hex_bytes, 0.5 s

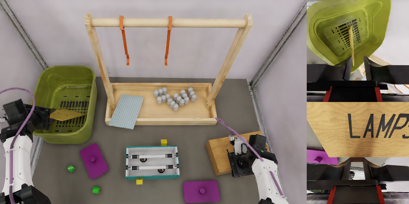R 381 984 214, -3 98 17, 98 0 18, 40. L -428 833 421, -10 73 68, 20 -65 73, 40. Camera 1050, 1 86 50, 100 -1 0

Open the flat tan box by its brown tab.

8737A95A185C82A80F9448008008008008008008C3
